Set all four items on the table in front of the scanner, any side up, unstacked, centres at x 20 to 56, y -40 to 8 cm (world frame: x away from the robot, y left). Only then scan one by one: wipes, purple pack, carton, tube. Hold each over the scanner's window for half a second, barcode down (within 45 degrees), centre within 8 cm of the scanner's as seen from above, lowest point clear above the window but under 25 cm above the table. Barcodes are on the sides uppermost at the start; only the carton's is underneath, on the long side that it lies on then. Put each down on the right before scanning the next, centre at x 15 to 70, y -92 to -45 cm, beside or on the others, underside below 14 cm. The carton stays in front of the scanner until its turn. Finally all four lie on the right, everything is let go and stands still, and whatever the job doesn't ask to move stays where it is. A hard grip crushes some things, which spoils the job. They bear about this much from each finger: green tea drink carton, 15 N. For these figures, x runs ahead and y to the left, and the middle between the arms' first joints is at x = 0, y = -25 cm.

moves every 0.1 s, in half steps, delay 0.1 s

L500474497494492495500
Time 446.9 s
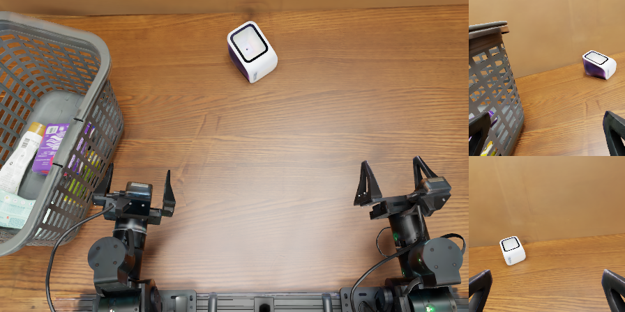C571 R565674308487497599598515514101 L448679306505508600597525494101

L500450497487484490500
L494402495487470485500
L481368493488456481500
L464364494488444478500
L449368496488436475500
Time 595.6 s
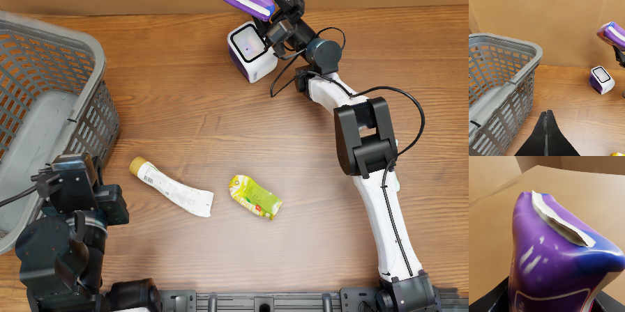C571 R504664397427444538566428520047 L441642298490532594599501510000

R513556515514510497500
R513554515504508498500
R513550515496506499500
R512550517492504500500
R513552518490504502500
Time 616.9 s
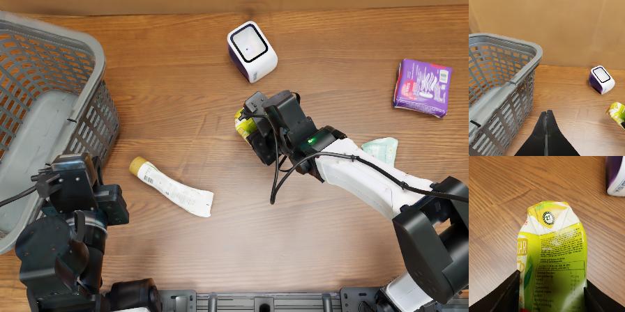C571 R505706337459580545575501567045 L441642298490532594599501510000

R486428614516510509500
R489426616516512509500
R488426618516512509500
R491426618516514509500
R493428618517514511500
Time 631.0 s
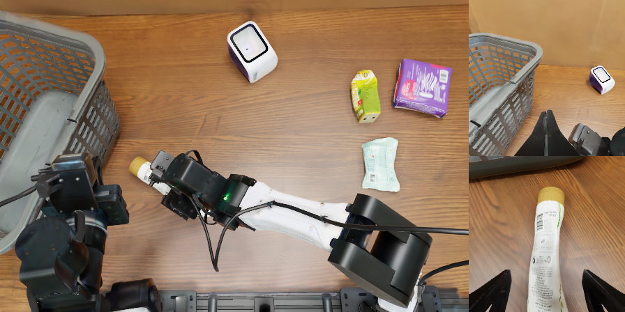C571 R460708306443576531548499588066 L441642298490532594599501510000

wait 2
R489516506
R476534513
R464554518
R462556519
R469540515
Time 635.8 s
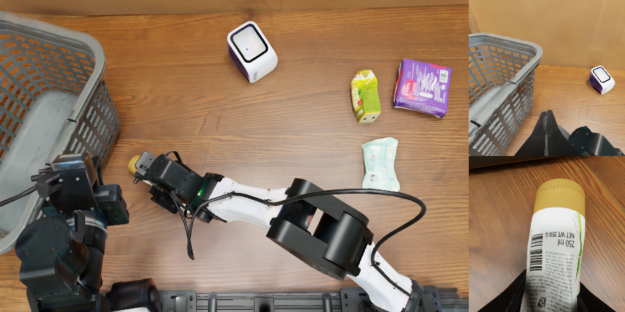C571 R447725312442575532548500588032 L441642298490532594599501510000

R503468500506500508500
R503462500504500507500
R503464500503500506500
R503462500503500506500
R503462500503500506500
R503462500503500506500
R503462500503500506500
R503462500503500506500
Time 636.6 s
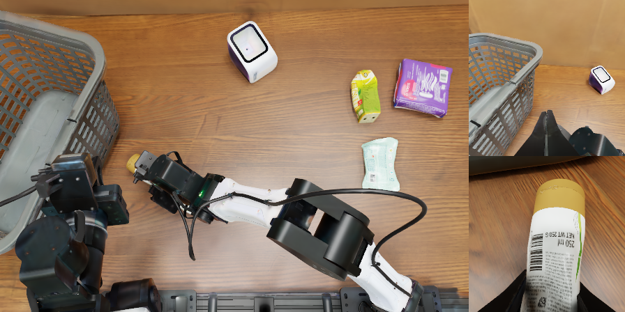C571 R446724312441574533548500588032 L441642298490532594599501510000

R500464500504500507500
R496464502503498508500
R492464503503498508500
R489470503503498508500
R492480503502498507500
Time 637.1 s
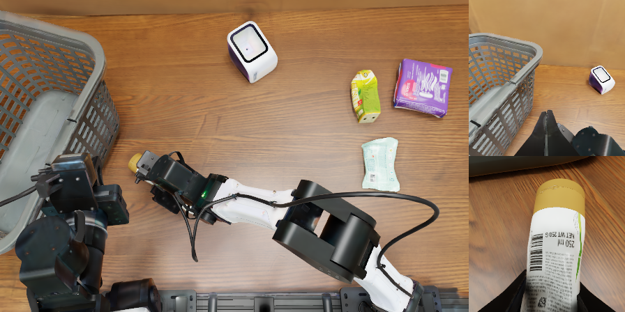C571 R447721312440573534548499587032 L441642298490532594599501510000

R493492502
R497500500
hold
hold
hold
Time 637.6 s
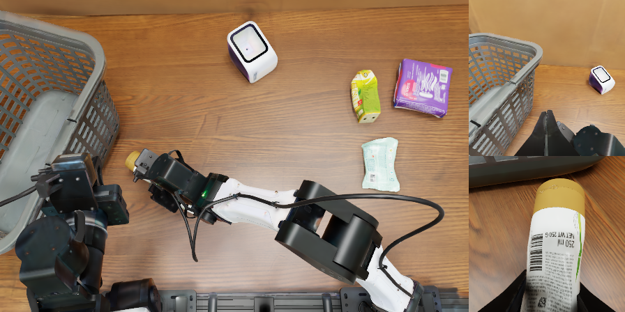C571 R447720312439571534548499588032 L441642298490532594599501510000

hold
hold
hold
R506478505503502497500
R513452510507502496500
R522436532520502491500
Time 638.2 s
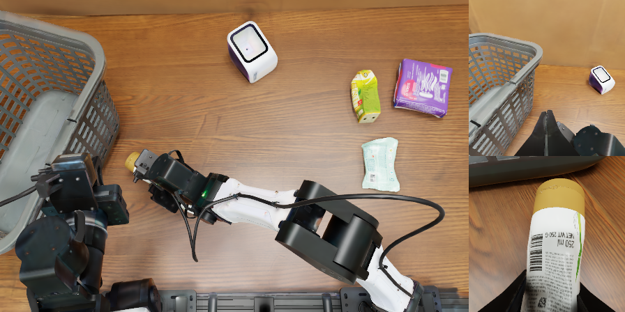C571 R448719311440573533547499588032 L441642298490532594599501510000

R523422555534502491500
R532432577543504486500
R541444594549508480500
R545448601552510477500
R545446601555508477500
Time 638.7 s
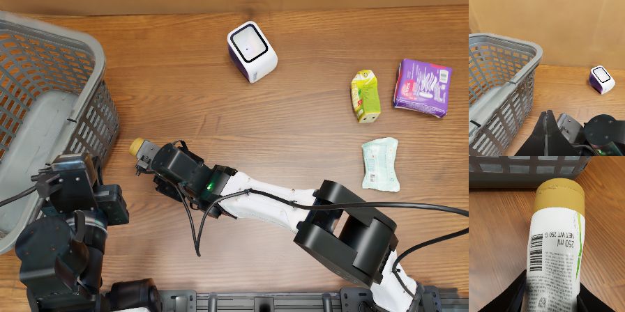C571 R454711321446570547545477586032 L441642298490532594599501510000

R542438601557508477500
R547438599556508476500
R549442596556508473500
R554446595554510472500
R556452592553510470500
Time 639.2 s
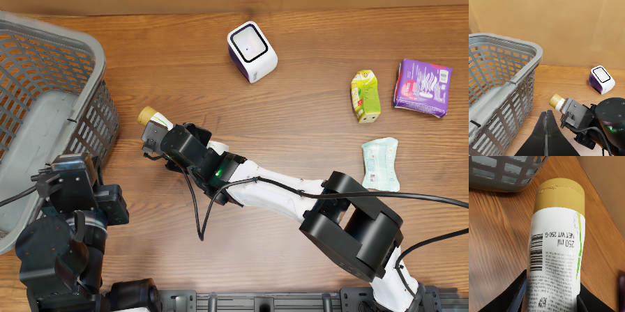C571 R459702337453557567543448574031 L441642298490532594599501510000

R559460589550510467500
R563470585549512466500
R565482583546512463500
R564494580543512461500
R564506580540514458500
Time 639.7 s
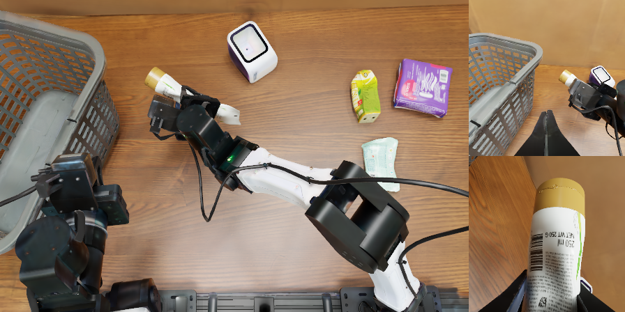C571 R466687354460532586539421548031 L441642298490532594599501510000

R563522579538514456500
R560536579535514454500
R557538579535514454500
R555532579534514455500
R552524579536514457500
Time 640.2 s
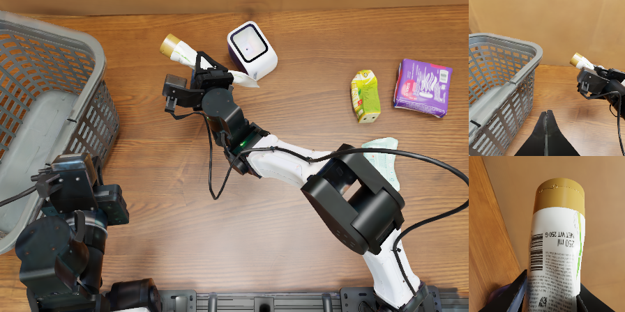C571 R477680370469506595526404514031 L441642298490532594599501510000

R546510582537512461500
R542500584540510464500
R538500582540508464500
R536506581539508462500
R533510578539508462500
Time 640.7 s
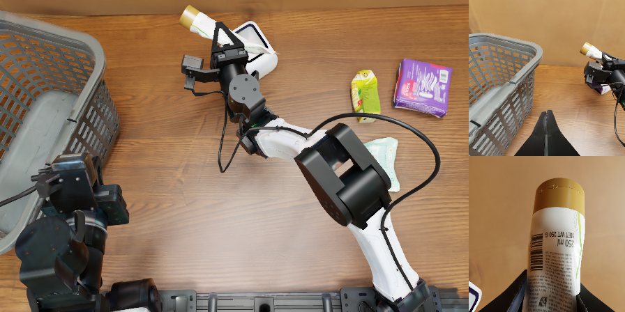C571 R486673384476482595511402485031 L441642298490532594599501510000

R532512574537506464500
R527518564534506466500
R520524552526504472500
R514528543521502475500
R510530537518502478500
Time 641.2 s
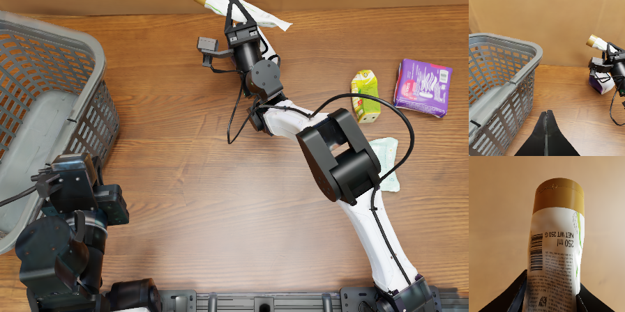C571 R493669396475462589494409459031 L441642298490532594599501510000

R511530535516502483500
R511534532512502487500
R511538529508502488500
R509538522505502491500
R511536524505502491500
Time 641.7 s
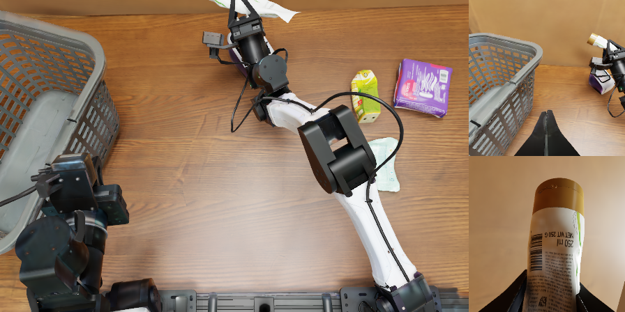C571 R495668401472453584487415449031 L441642298490532594599501510000

R512536525507502493500
R516538526508502491500
R515542522504502493500
R510542518500502494500
R506538514
